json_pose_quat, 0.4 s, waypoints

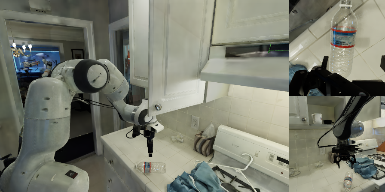R 536 90 128, -1 -5 -100, 69 72 -4, 83. Camera -34 -443 698, 68 69 -26, 71 -70 0
{"arm": {"position": [0.536, 0.090, 0.128], "rotation": [0.004, 0.372, 0.928, -0.024], "gripper": 0.083}}

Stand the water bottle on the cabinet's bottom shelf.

{"arm": {"position": [0.516, 0.091, 0.102], "rotation": [-0.005, 0.390, 0.920, -0.029]}}
